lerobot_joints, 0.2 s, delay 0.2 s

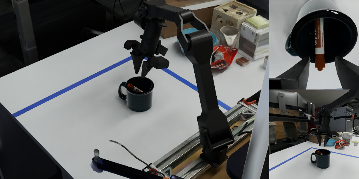R joints -16 120 104 -80 -20 78, 383 -45 139, 0 35 -94, -100 7 3, 31. Camera -422 713 943, 58 -53 -62, -67 -74 0
{"j1.pos": -15.5, "j2.pos": 120.2, "j3.pos": 104.1, "j4.pos": -79.9, "j5.pos": -19.7, "j6.pos": 77.8, "grip.pos": 36}

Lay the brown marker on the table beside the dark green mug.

{"j1.pos": -14.9, "j2.pos": 120.0, "j3.pos": 100.6, "j4.pos": -76.1, "j5.pos": -19.8, "j6.pos": 78.7, "grip.pos": 37}
